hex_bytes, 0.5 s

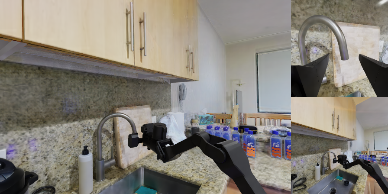R -41 196 817, -54 -16 83, 84 0 54, 64. Camera 445, 0 0 100, 100 2 0

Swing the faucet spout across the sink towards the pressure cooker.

7FA819A798008008003F6
